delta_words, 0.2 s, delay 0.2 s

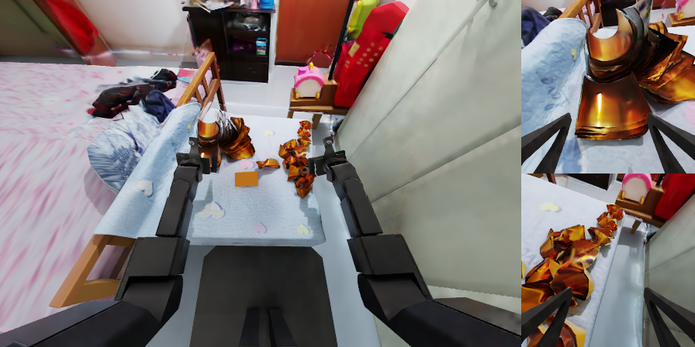R 260 527 379, 0 62 79, 97 -19 16, 92. L -240 530 382, -7 55 83, 99 13 0, 99. Base. Camera 621, 1 87 50, 100 -1 0

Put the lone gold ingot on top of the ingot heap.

R left 35 up 6 tipnear 5 ccw 14 tipright 8 close 14 L right 0 tipaway 0 B500500500
